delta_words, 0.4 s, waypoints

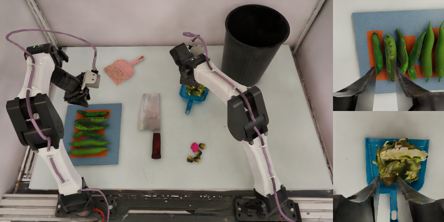R 84 881 659, 17 79 59, 96 -1 -27, 22. L -308 819 531, 57 82 -2, -1 -1 -100, 26. Camera 968, -2 86 51, 100 2 0

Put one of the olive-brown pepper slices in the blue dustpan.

R down 3 near 1 tipnear 1 open 16 L right 0 tipaway 0 open 1
